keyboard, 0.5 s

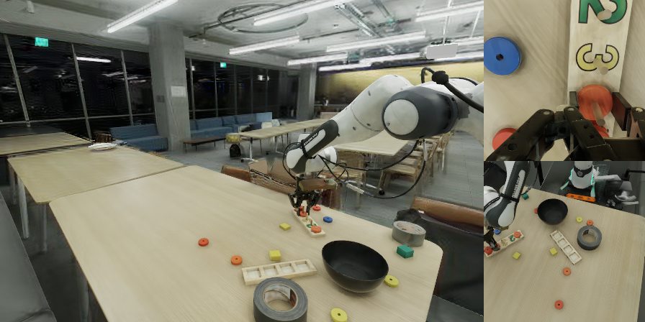R 257 482 913, 0 100 1, -99 0 -17, 36. Camera 508, 0 26 96, 100 1 0

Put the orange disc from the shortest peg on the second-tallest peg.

> r30 z20
